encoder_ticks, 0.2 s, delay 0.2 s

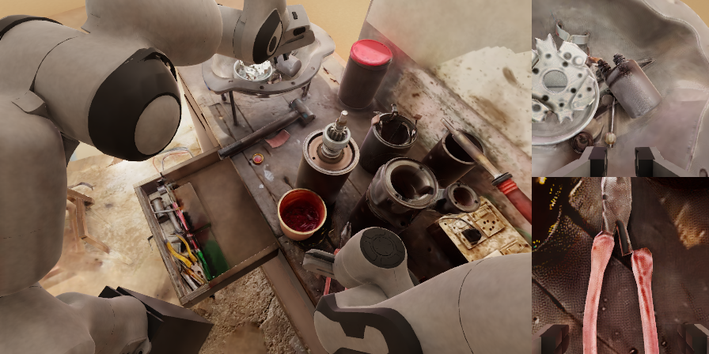R joints 20 21 5 -153 -18 173 79, 344 -108 35, 0 -1 -100, 17 -99 1, 78. L joints -4 41 3 -86 -7 148 7, 783 289 209, 37 -3 -93, 60 -75 26, 19. Camera 149 3 770, 43 22 -88, 47 -88 1
2278,2283,2108,303,1838,4021,2947,78,2007,2513,2087,1070,1972,3734,2133,19

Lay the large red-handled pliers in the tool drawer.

2293,2337,2087,338,1830,4042,2950,78,2007,2513,2087,1070,1972,3734,2133,19
